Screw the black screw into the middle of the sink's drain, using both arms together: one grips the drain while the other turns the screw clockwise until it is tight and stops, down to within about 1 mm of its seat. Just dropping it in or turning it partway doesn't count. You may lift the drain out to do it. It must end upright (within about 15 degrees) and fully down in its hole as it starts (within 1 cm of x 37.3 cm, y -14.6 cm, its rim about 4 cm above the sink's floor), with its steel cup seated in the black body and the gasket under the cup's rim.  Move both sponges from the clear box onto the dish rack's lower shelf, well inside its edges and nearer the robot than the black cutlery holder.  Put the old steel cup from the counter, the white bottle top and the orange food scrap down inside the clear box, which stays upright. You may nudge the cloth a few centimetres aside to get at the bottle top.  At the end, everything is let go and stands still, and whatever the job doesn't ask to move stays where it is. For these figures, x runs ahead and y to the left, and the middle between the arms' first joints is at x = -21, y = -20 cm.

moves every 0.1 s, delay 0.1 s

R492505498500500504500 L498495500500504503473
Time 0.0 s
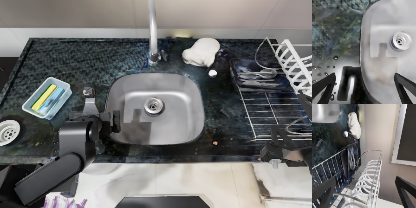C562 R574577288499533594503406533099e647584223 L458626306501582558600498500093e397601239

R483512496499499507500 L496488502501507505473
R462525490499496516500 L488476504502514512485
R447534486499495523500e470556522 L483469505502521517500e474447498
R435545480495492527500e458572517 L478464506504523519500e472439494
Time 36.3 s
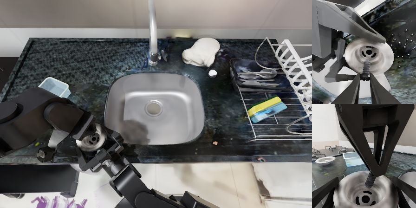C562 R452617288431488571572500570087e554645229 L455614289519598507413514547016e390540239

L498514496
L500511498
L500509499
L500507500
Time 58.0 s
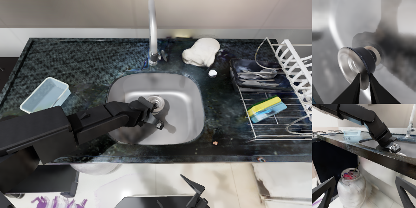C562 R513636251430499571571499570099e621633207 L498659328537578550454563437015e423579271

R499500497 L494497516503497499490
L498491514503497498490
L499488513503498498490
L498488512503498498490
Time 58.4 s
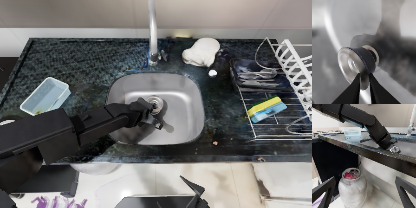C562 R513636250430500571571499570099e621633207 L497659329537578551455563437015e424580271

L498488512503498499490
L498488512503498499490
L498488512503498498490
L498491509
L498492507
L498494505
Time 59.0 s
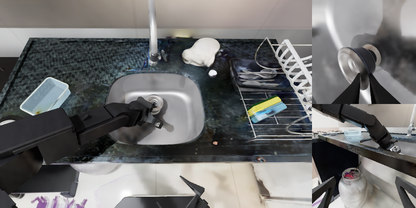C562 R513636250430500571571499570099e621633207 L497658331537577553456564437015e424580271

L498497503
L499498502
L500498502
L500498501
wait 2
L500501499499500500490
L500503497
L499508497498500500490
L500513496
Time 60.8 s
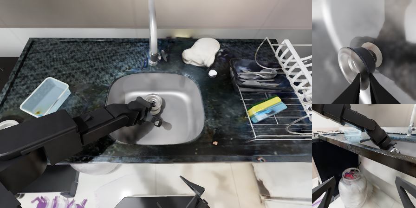C562 R513636250430500571571499570099e621633207 L496663333537575554459566437015e425583271

L502510493
L502509493
L502509493
L502507494
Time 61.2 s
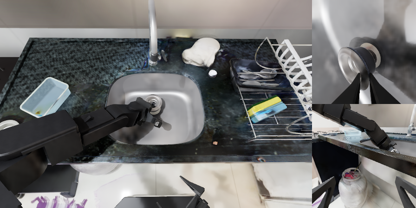C562 R513636250430500571571499570099e621633207 L496664332537576553458565436015e425584271

L501504497
L501501499
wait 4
L499500500500500500517
L500500500500500500517
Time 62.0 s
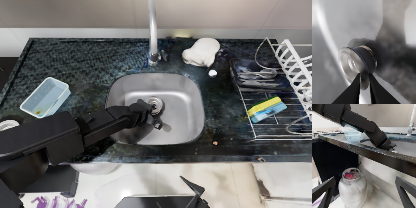C562 R513636250430500571571499570099e621633207 L497665331537577553457564436016e426584271

L500500500500500500515
hold
hold
hold
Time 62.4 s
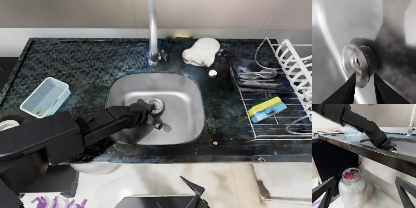C562 R513636250430500571571499570099e621633207 L497665331537577552457564436030e425584271

hold
L498495499
L496490498
L492482493
L492474487
L496450490
L507434492
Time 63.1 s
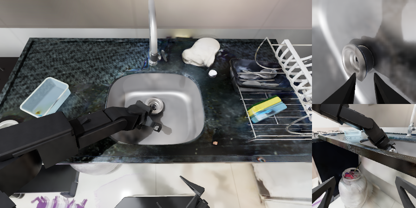C562 R513636250430500571571499570099e621633207 L493660326534580550456560433030e422580270

L530420490500498493500
L539422484497494490500
L546441470491490487500
L551453462487485483500
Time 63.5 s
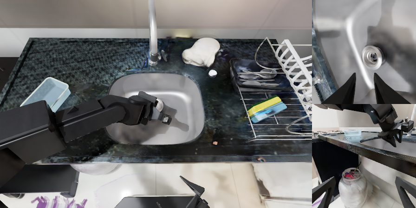C562 R513636250430500571571499570099e621633207 L506631319535580548479557421030e421573271

L560461457484483483500
L563469450481483484500
L561480450481481488500
L559485450479480492500
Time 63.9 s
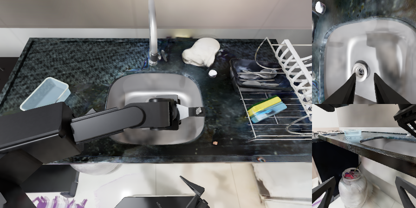C562 R513636250430500571571499570099e621633207 L525622306535584541514539409030e432577274

L557494452478482495500
L554499458479482498500
L542502466481484499500
L535501474484487499500e544492506
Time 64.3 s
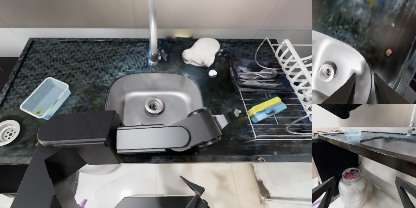C562 R513636250430500571571499570099e621633207 L546621288528593524540511409030e452584279

L520501486489490500500e527482506
L510499498498495503500
L504498501499497501500
L503500498e503494501
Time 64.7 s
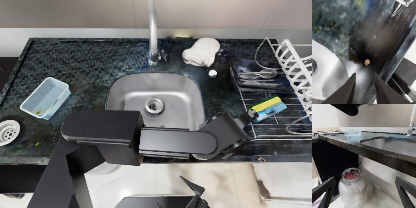C562 R513636250430500571571499570099e621633207 L552622284527595515550500414030e462582280

Le500494501
L498499502
L499497502
L498498502
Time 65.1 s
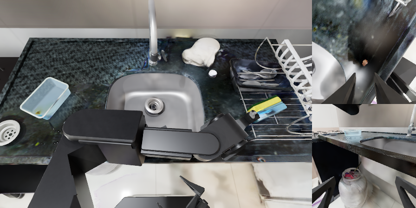C562 R513636250430500571571499570099e621633207 L552622284526595515550500414030e463581281

L499498502
hold
hold
hold
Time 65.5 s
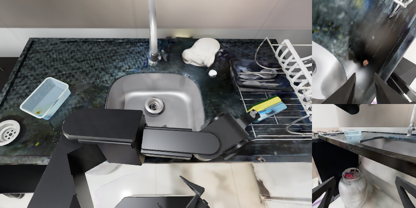C562 R513636250430500571571499570099e621633207 L552622284526595516550500414030e463581281

hold
L502507499
L503514499
L504524500e505498500
L505530501e507498500
L501527502
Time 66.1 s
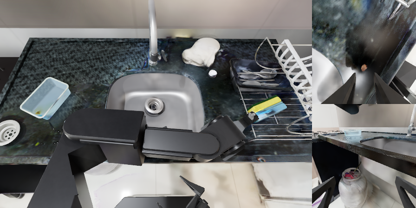C562 R513636250430500571571499570099e621633207 L553630283527595514550499413030e464581281

L504516504
L504512500
L503511498e505496501
L503509497e505493501
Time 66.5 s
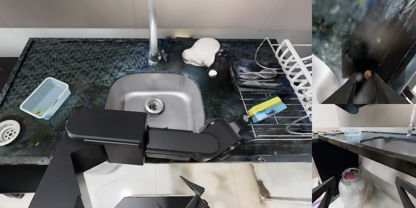C562 R513636250430500571571499570099e621633207 L554634285527595515550500414030e465580281

L501506499
L501505500
L501505500
L501505500
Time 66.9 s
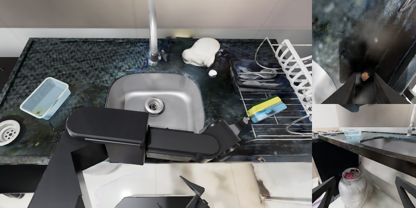C562 R513636250430500571571499570099e621633207 L554634285527595516550500413030e466579281

L501505500
L501505500499499501470
L500504500499500501470
L500503499499500500484
L499502499499500500493
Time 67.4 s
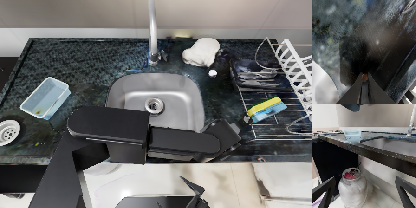C562 R513636250430500571571499570099e621633207 L555634286526595516550501414008e466579281

L499502498499500500493
L499502499499500500493
L499502499
L499502498
L499502499
L499502499
L499502498
L499502499
L499502499
L499502499
L499502499
L499502499
L499502498
L499502499
L499502499
L498493499
L496484499
L495465498
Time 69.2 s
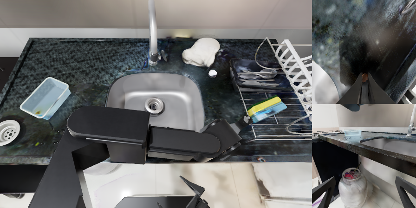C562 R513636250430500571571499570099e621633207 L554634285525596515551500414008e466576281

L495448498
L477446507508498496493e474456504
L455459516512495496493e455458501
L431480522514493500493
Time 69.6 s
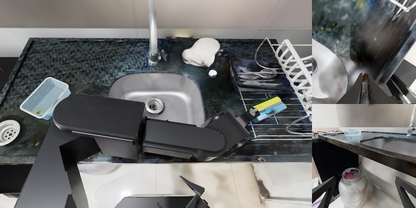C562 R513636250430500571571499570099e621633207 L546617288526594523555505417008e458567282

L428493520515492500493
L428498515514493500493
L428498515513493499493
L428496518512492499493
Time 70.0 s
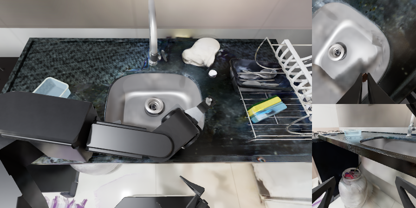C562 R513636250430500571571499570099e621633207 L513617300520586547567523429008e431561275

L429497518511491499493
L429496520509492499493
L428497520505492499493
L426496522502490499493
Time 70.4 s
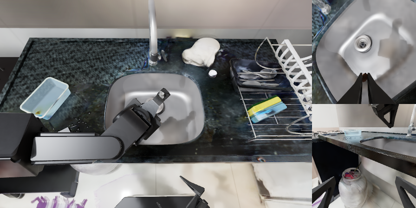C562 R513636250430500571571499570099e621633207 L489617307516580558573529439008e411560265

L427495523500490498493
L426491527498490498493e456497456
L423487530496489498493e463496458
L423487532493488496493
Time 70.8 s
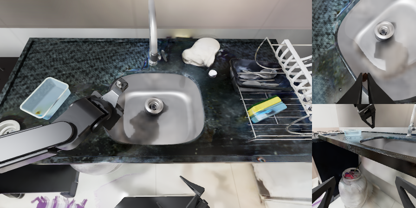C562 R513636250430500571571499570099e621633207 L459618315513585551579522443008e394558248

L421491530490488497493
L418488532490488498493
L418483534491488497493
L418486534490488497493
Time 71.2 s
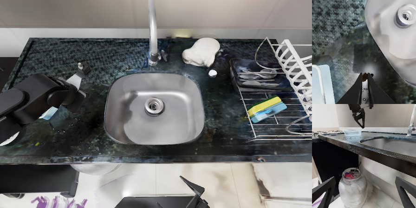C562 R513636250430500571571499570099e621633207 L435619323512593536584510447008e389556242

L419489532489488497493
L434501529493489499493
L454513525496491499493
L482524514497497499493
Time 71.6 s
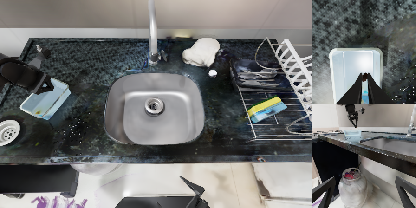C562 R513636250430500571571499570099e621633207 L408619332511596525590501457008e391556244

L495531507
L500529501e504518506
L501523501e503516504
L505512503
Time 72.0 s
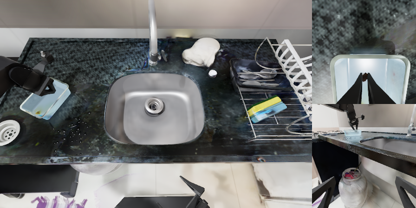C562 R513636250430500571571499570099e621633207 L406632333510597522591500459008e394560249

L505503505
L504498504
L504499502
L504498502
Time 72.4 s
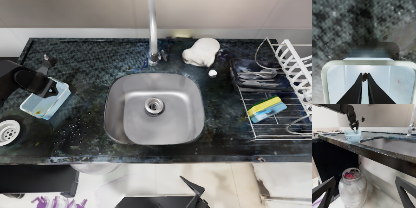C562 R513636250430500571571499570099e621633207 L406633334510597522591500459008e394562249

L504498502
L504497502
L504497502
L504498501
L503499500
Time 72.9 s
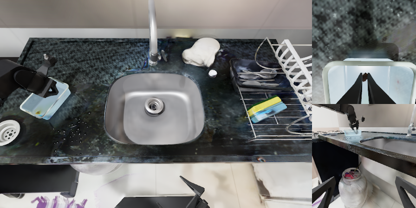C562 R513636250430500571571499570099e621633207 L407632334510597523591500459008e394562249

L502500500
hold
L501500500500500500515
L501500500500500500515
L501500500500500500513
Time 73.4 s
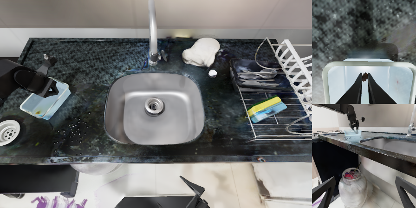C562 R513636250430500571571499570099e621633207 L407632334510597523591500459020e394562249

hold
hold
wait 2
L501493501
L501486502
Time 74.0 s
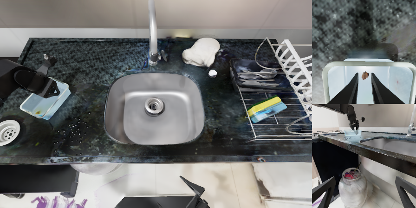C562 R513636250430500571571499570099e621633207 L407632334510597523591500459021e394561249

L502473504
L502464505
L503448503503500498500
L501443497503500498500
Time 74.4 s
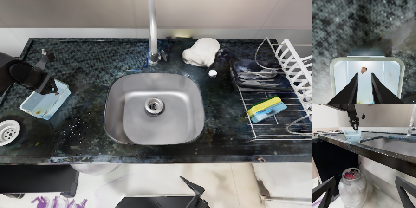C562 R513636250430500571571499570099e621633207 L409623334510597521591499458021e393559247

L527460490510502495525
L546480483517503491525
L569499473517509491514
L578510472515510491500
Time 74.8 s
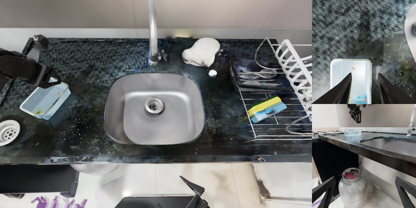C562 R513636250430500571571499570099e621633207 L428612331522588543590499456045e388557241

L581510473515510490500
L577507475516509490500
L576507478515508491500e504525506
L577508481514508491500e511530516
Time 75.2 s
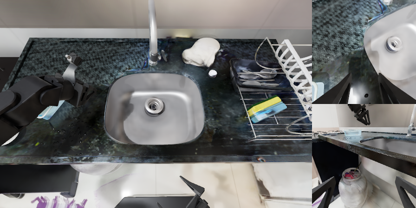C562 R513636250430500571571499570099e621633207 L451615326533573560587501451045e389564241

L583508489512509490500
L584509493510509492500
L577507505508507493500
L573510510505507495500
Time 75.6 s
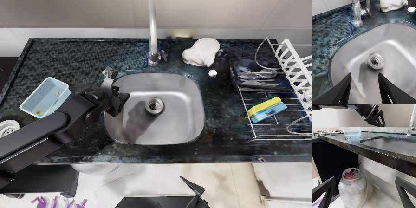C562 R513636250430500571571499570099e621633207 L484617325548557566581499442045e399575252

L569510521505505497500
L563511528503502497500e553523536
L561514530501502498500e557521532
L562514531501502498500
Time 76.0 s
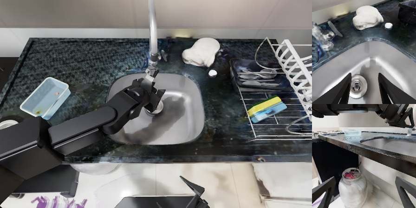C562 R513636250430500571571499570099e621633207 L517620334558550565575499434045e422584268

L560506537503501498500
L560505537503501499500
L556506537503500499500
L554503539504500499500
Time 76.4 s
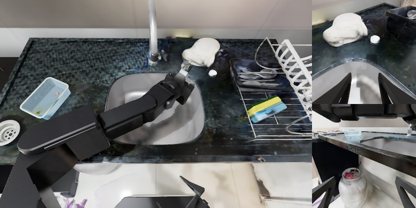C562 R513636250430500571571499570099e621633207 L545623344564544563571497430045e447587277

L543503535503499500500
L533504532502498501500
L516502525502498501500
L505501521502497502500
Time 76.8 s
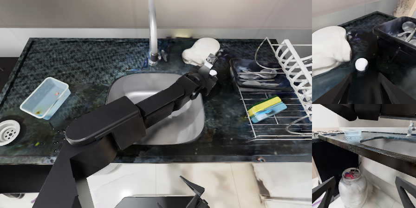C562 R513636250430500571571499570099e621633207 L560624351566541563570497428045e463587279

L498499514
L493499512501498502500
L496497506
L497496505
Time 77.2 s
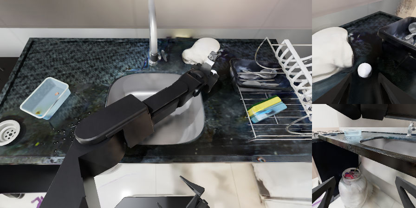C562 R513636250430500571571499570099e621633207 L560625354565541564571498430045e467586280

L498496504
L498496504
L498497503
L498500502
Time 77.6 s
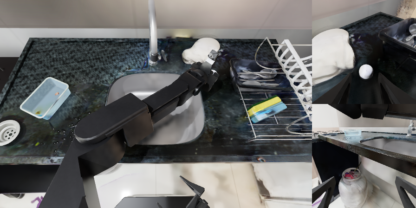C562 R513636250430500571571499570099e621633207 L559623355564541565571499430045e467585280

hold
hold
hold
L504507500
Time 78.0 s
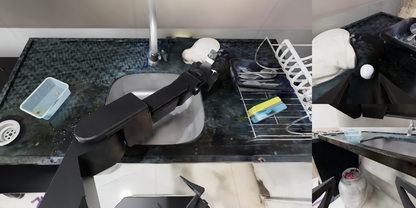C562 R513636250430500571571499570099e621633207 L559624355564541565571500430045e469585280

L507514500
L511521502
L511523506
L506525507
